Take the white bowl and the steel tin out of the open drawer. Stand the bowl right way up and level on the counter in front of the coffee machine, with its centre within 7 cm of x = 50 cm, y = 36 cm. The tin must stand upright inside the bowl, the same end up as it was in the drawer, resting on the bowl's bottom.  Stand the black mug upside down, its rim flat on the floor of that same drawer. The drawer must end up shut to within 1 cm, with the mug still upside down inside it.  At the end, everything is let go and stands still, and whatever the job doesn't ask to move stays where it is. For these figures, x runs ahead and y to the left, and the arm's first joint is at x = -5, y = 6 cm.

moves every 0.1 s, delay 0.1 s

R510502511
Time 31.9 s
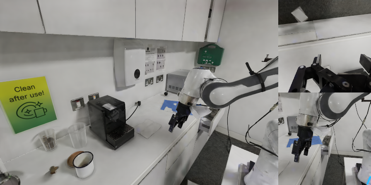C521 R548607388475597498427479435088e673518348

R521503521500500499500
R530504531
R528502528501499499500
R532501529501498498500
R535500529502498498500
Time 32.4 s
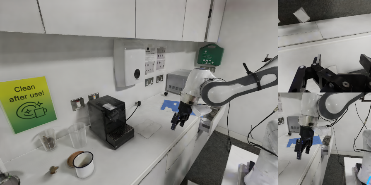C521 R554610396475597497426479436088e675518348

R540501533502497497500
R534500527502498498500
R535500528502498497500
R537500529502497497500
R541501533502497497500
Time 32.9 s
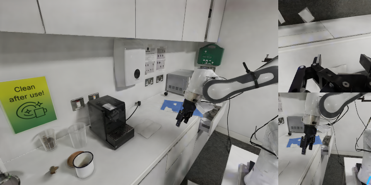C521 R564611406477597497426481435088e678518347

R534500527501498498500
R535501527501498497500
R537501528501497497500
R540502532502497497500
R534500526502498497500
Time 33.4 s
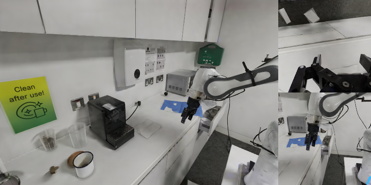C521 R576613417479598497427482434088e679519346

R534500526501498497500
R536500527501497497500
R540501532501497497500
R534501526501498497500
R534501526501498497500
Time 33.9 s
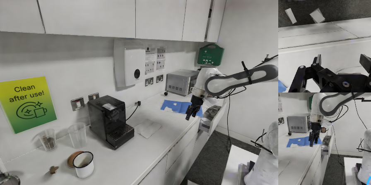C521 R587614428481598498427484434088e680519347

R535502527501497497500
R538503531501497497500
R532502525500497497500
R532503527500498497500
R533503529500497496500
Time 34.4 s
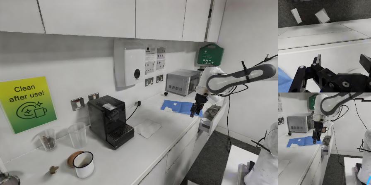C521 R597615437482598498427486433088e680519347

R537504534500497496500
R530502528500497496500
R530501530500498496500
R531501532500498496500
R535501537500497496500
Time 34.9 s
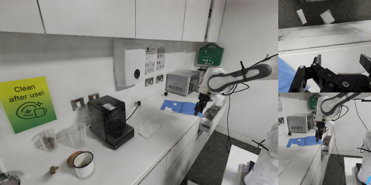C521 R608617446484599499427488433088e679518350

R529500531500497497500
R530501532500497496500
R532501533500497496500
R536502537500497496500
R530501530500498496500
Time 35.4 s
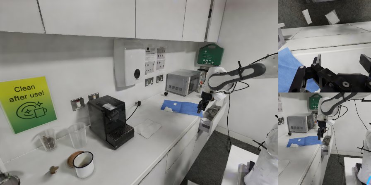C521 R619619457486599499427489432088e677517354

R531501532500498496500
R531501533500498496500
R535502538500497496500
R530501532499497496500
R531502533499497496500
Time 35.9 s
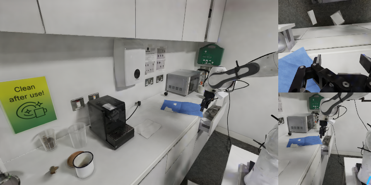C521 R629620467488599500427491432088e674517360

R532502534500497496500
R536502537500497496500
R531501531500498496500
R532501532500498496500
R532502534499497496500
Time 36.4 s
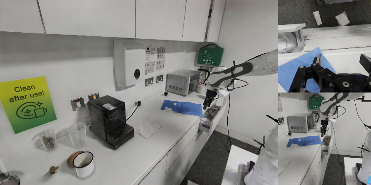C521 R640622477490600500428493431088e670517367

R536502538499497496500
R530501532499498496500
R530502532499498497500
R530502533499498497500
R533502536499498498500
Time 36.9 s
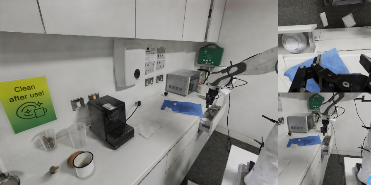C521 R651624487494600501428496430088e667517375

R526501530
R526502531498498499500
R527502533498498499500
R531502537498498499500
R525501531
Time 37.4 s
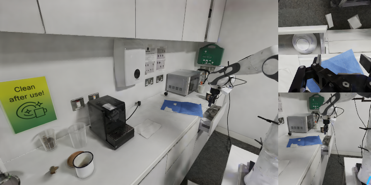C521 R662625498497600501429499430088e663519384

R527502532
R527502534498498499500
R530502536
R525501531
R522502528499498499500
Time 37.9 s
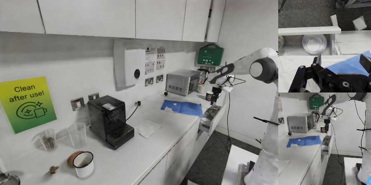C521 R673627508499600501429500430088e660523393

R519501525
R516500523
R515499520
R513499517
R511498515
